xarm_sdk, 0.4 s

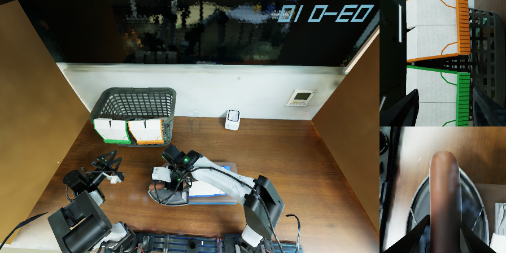R 194 93 153, -9 48 -87, 100 5 -7, 29. L 315 338 200, 89 -46 -3, -4 -1 -100, 58. Camera -63 -19 862, 65 2 -76, 1 -100 -2
right.set_servo_cartesian([194.3, 93.5, 153.0, -175.1, -29.1, 90.3])
right.set_gripper_position(231)
left.set_servo_cartesian([315.5, 338.2, 200.5, -91.7, -1.4, -117.4])
left.set_gripper_position(468)

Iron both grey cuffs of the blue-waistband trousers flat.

right.set_servo_cartesian([226.8, 55.9, 216.6, -178.9, -28.5, 90.7])
right.set_gripper_position(0)
left.set_servo_cartesian([315.6, 338.1, 200.5, -91.7, -1.3, -117.5])
left.set_gripper_position(466)
